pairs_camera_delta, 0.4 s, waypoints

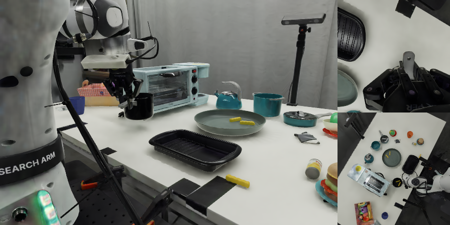R -139 -25 760, 7 91 42, -95 -7 31, 25. Camera 279, -4 -97 -26

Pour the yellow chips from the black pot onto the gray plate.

position x=-2 y=-19 z=-10 rotation rx=+0.0 ry=-0.4 rz=-0.9 grip=-25
